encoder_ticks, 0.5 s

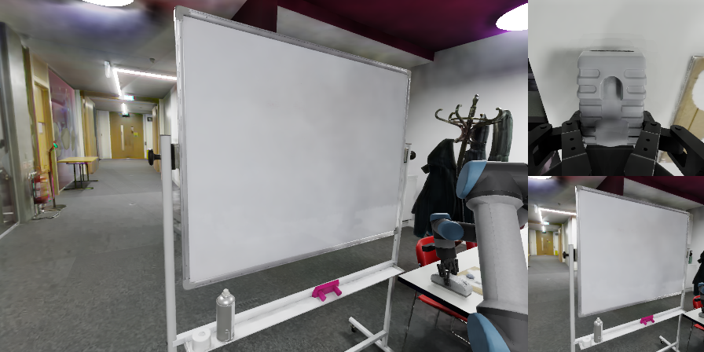R joints -233 -54 93 -120 -103 -52, 437 -439 45, -27 -1 -96, 0 -100 1, 52. Camera -25 797 639, 87 -48 -14, -48 -88 3
-598,1438,3109,681,880,1461,52

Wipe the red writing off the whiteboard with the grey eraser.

-598,1447,3116,671,881,1460,12
